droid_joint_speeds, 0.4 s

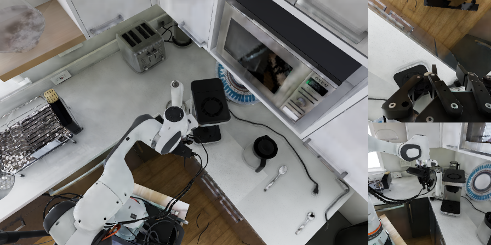R joints -5 -31 -14 -136 -8 110 -20, 382 -149 476, 4 -3 -100, -9 99 -4, 39. Camera 59 -294 1513, 38 15 -91, 36 -93 0

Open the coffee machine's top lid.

[-0.08, 0.64, -0.41, 0.77, 0.39, -0.28, -0.63, 0.92]
